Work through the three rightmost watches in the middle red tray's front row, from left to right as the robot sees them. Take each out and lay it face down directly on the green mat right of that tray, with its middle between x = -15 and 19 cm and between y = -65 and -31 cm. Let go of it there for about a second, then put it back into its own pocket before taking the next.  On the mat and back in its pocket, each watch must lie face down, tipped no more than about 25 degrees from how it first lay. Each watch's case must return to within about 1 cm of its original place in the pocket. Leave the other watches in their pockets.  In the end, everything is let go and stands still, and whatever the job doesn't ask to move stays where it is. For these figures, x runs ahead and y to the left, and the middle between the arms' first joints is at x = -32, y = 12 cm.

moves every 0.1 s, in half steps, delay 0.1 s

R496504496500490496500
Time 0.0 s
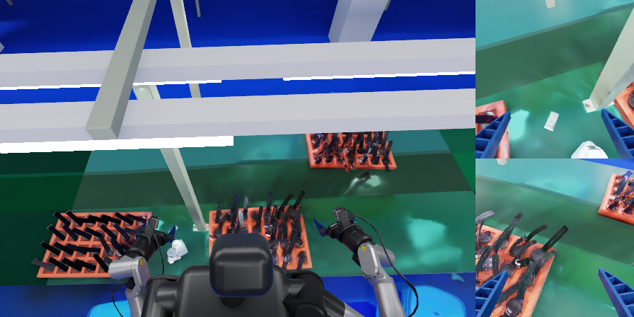C557 R591791362468557575591497541102e606739244 L408796357518560578597503475102e414785248

R492506492500480490500
R485510485503458482500
R475516479505440474500
R475520477505432470500
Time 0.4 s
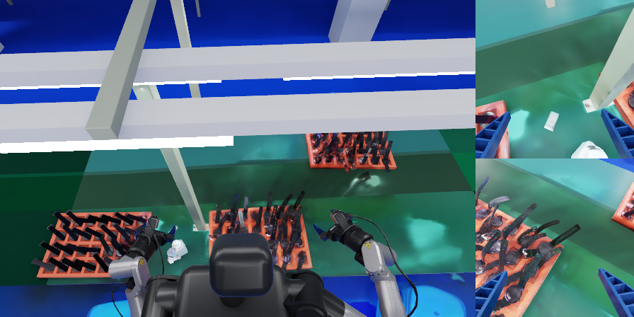C557 R588793358457561567578488561102e607740247 L408796357518560578597503475102e414785248

R471522475503426466500
R471520475503422466500
R469520473505422466500
R469522473505424466500
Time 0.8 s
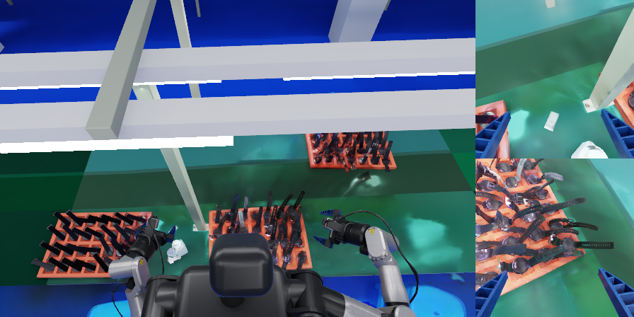C557 R583797353444570544536473589102e610739257 L408796357518560578597503475102e414785248

R469524471503422464500
R469522473503422464500
R469522471503422464500e511440570
R467522471503420464500e507436570
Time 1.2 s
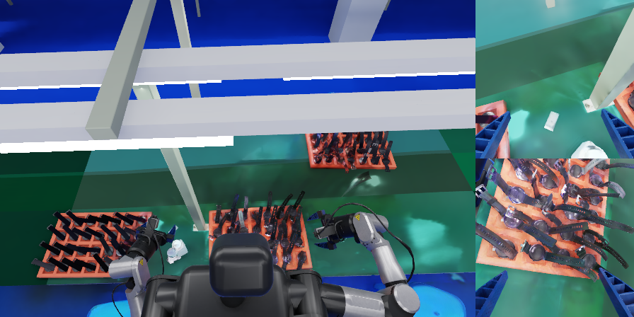C557 R577802346447583515476468592102e613734270 L408796357518560578597503475102e414785248

R471524467503420464500
R469522469503420464500
R465520471505420466500e490494564
R465518475505422470500e486500562
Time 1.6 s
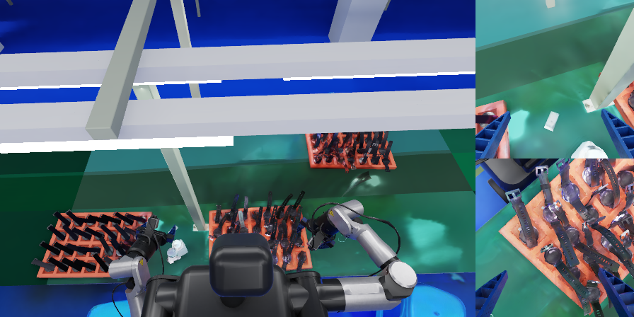C557 R571808339473596491419482557102e613726285 L408796357518560578597503475102e414785248

R471518475503428470500
R475512483503448478500
R476506489502466488500
R490504496502484494500e495488518
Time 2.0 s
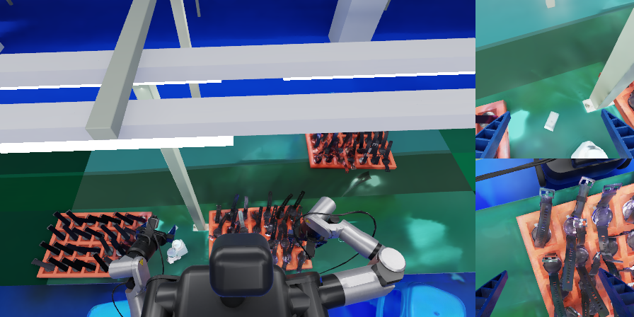C557 R567811335496599486401499517102e611729294 L408796357518560578597503475102e414785248

R492502498e500482510
hold
hold
hold
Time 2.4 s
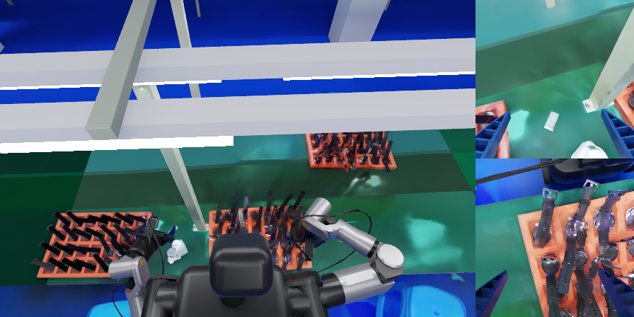C557 R565812334499599487401500512102e610728296 L408796357518560578597503475102e414785248

hold
R488504496500498502460
R476510489500496502460
R451522476500490504460
R431530465500486508468e489514522
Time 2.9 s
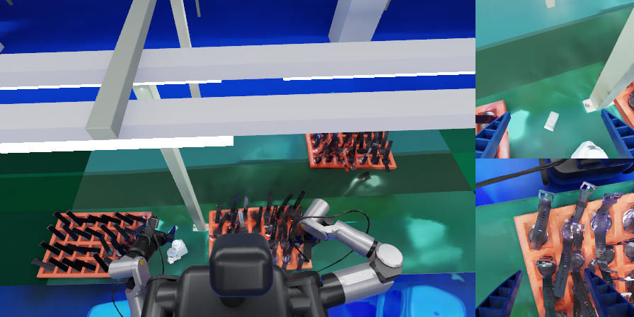C557 R562813333498599487401499511064e610729297 L408796357518560578597503475102e414785248

R421534457498484510480e485516527
R425534459500484506492
R419534459500484508500
R421532459500484508500
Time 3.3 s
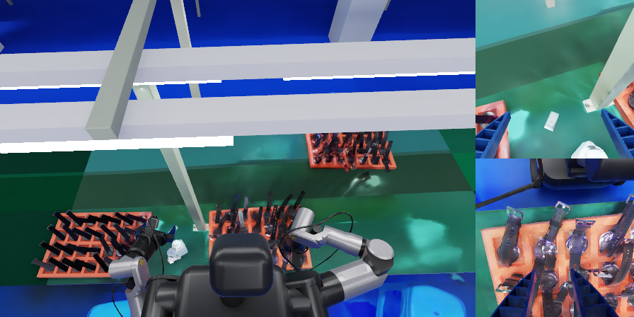C557 R548820326494599487400494501039e607734301 L408796357518560578597503475102e414785248

R443524470500490506500e481516529
R461516477498492504500e487494530
R486506491
R494502498
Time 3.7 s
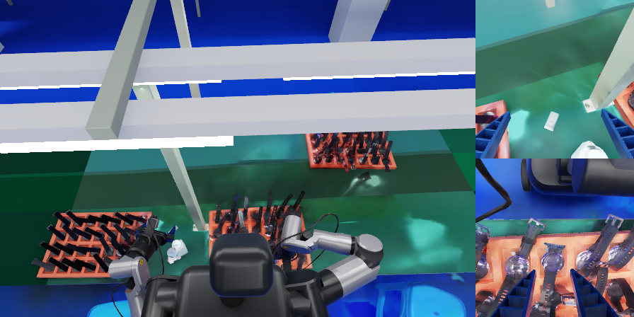C557 R538824320492599486401491495039e603739306 L408796357518560578597503475102e414785248

hold
hold
R496514500
R494526498
R494552490
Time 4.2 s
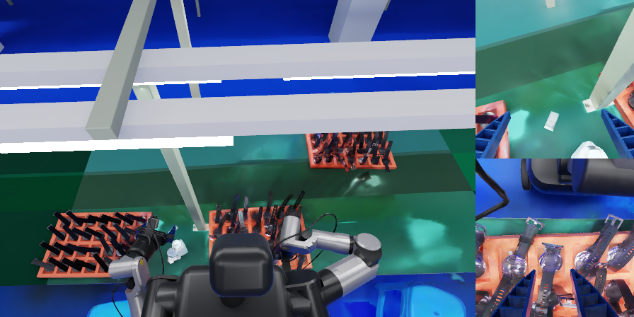C557 R537825320492599486401491494039e603739307 L408796357518560578597503475102e414785248

R492570488e490524502
R495568482e490520504
R498556488
R498542492
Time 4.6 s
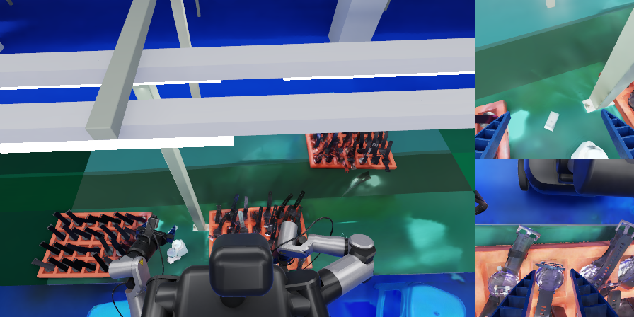C557 R535838319492599486401491494039e600745307 L408796357518560578597503475102e414785248

R498532490
R498522494
R498516494
R500508496500500502471e500492506
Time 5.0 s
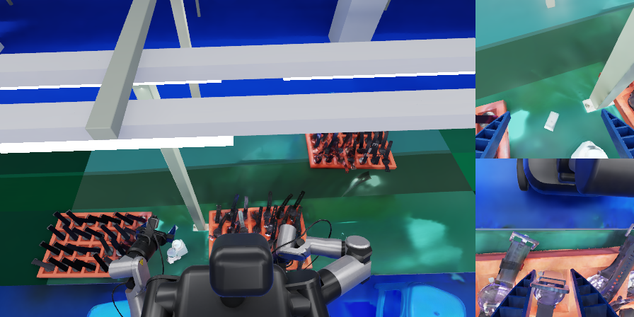C557 R535843318492599486401491494039e599748307 L408796357518560578597503475102e414785248

R500502496500500502471e502488508
R506500502500500498482
R500500502500500500491
R500500500500500500491
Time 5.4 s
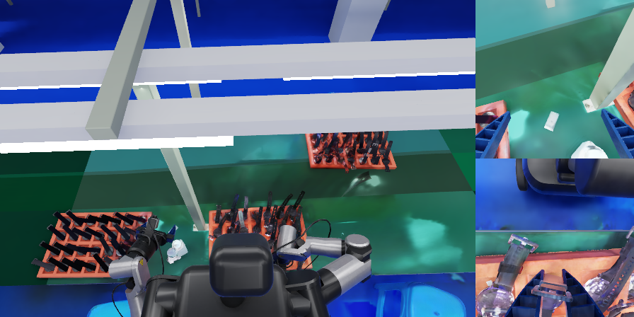C557 R535844317491599486401490494019e599747308 L408796357518560578597503475102e414785248

R500500500500500500491
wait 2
R498492498500506500490
R498484498500514500490
R496478500502516500490
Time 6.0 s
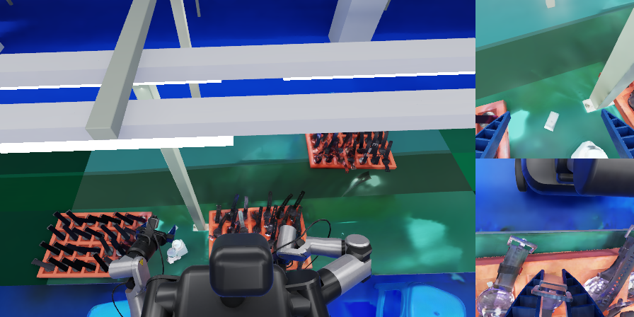C557 R535843317491599486401490497019e599747307 L408796357518560578597503475102e414785248

R496474500500516500490
R498456496500510500490
R504442494500506500490
R530426497
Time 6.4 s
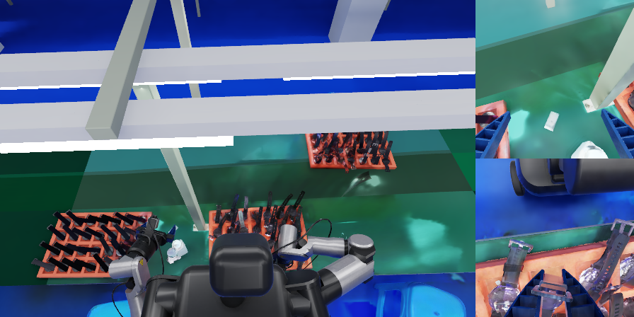C557 R534836316490598486401490507019e602742306 L408796357518560578597503475102e414785248

R556420498e543398474
R596444505e550382444
R624470510
R644494509
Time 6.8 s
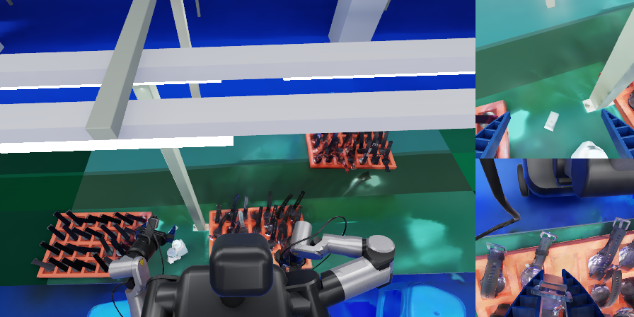C557 R547823315488598486401489505019e609725299 L408796357518560578597503475102e414785248

R646504511502502496490
R646516509500500496490
R644526505498496496490
R632544505500492496490
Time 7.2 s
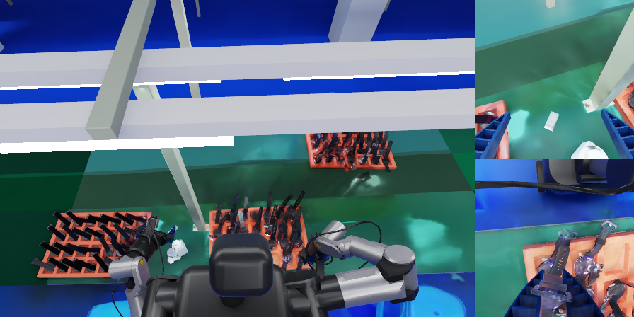C557 R574825318489599487401489502019e612709288 L408796357518560578597503475102e414785248

R622558502500490496490
R596568497498492498490
R576570499498496498490
R546564496
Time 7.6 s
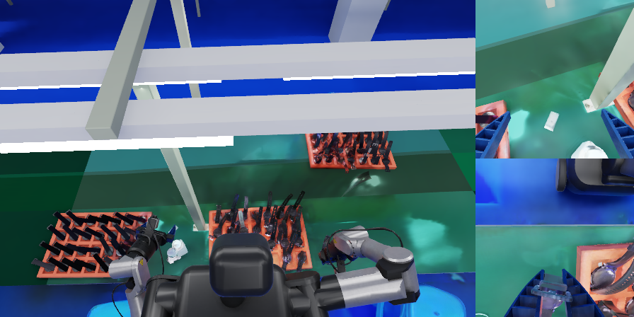C557 R596836319491599487401490494019e613712287 L408796357518560578597503475102e414785248

R532556495
R514540497e502540496
R506528496e500532494
R500514498500500502523
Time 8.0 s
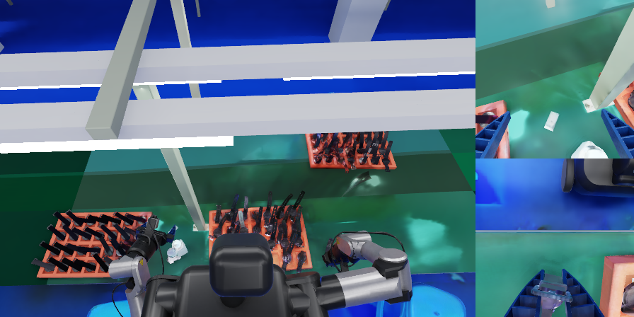C557 R602845319492599486401491494019e613720288 L408796357518560578597503475102e414785248

R500504498500500500523
R502500502500500500517
hold
hold
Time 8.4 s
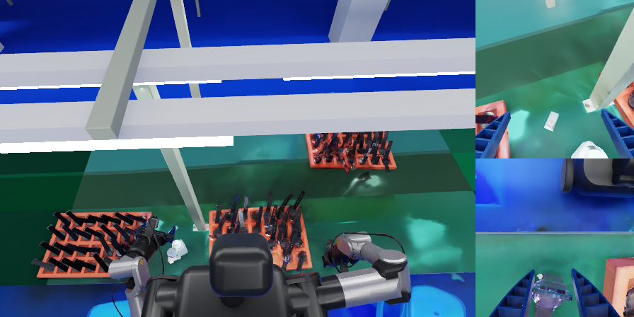C557 R602847319491599486401490494041e613722287 L408796357518560578597503475102e414785248

hold
hold
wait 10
R498500500500500500468
R498500500500500500468
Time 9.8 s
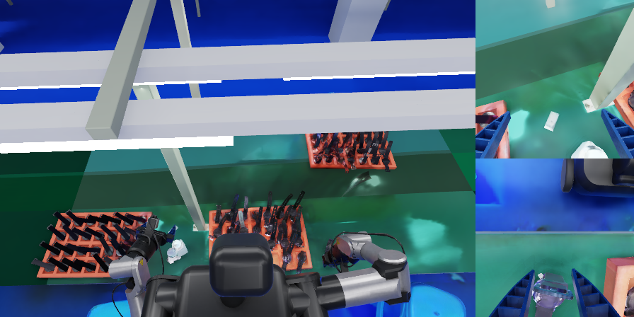C557 R602847319491599486401490494041e613722287 L408796357518560578597503475102e414785248

R500500500500500500480
R500500500500500500491
R500500500500500500491
R500500500500500500491
R496482500
R492466500
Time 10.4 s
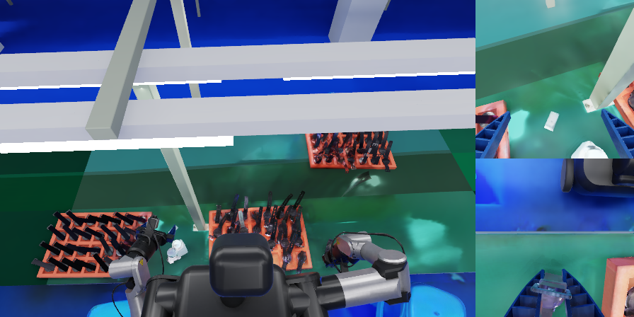C557 R602846318491599486401490494019e613721287 L408796357518560578597503475102e414785248

R476444501500502500490
R460432499500504500490
R432428500502506500490
R414430497502510500490
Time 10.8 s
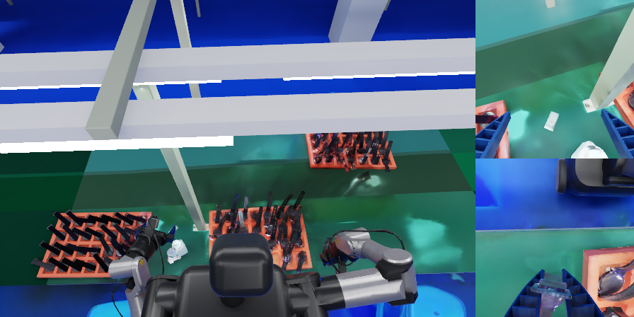C557 R597837318490598486401490497019e613714286 L408796357518560578597503475102e414785248

R390440496500510500490
R380452496500510500490
R362468495
R358480491502500502490
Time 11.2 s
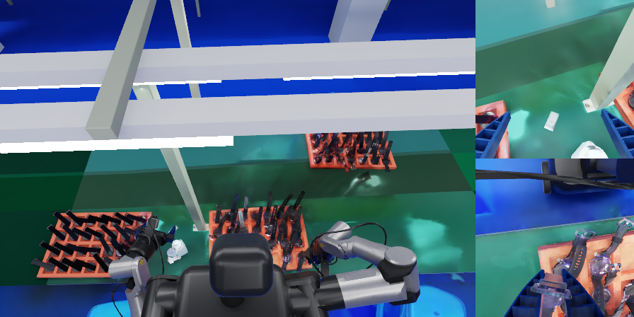C557 R574825317491599487401492507019e612711288 L408796357518560578597503475102e414785248

R354492491
R354502495e476630559
R368526499502496504490e458640561
R380544502500498506490
